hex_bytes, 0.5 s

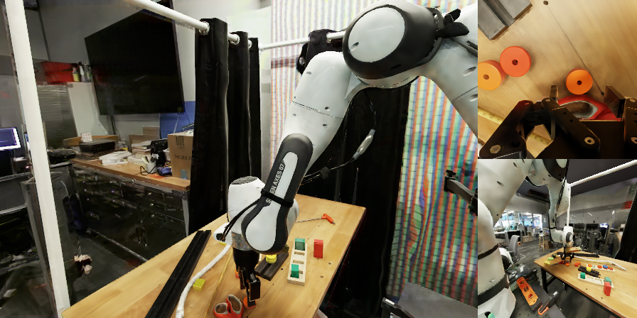R 0 527 558, 0 100 -1, 31 -1 -95, 58. Camera 561, -1 22 97, 100 5 0

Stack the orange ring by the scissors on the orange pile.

7FB7FF80F8008008004A4
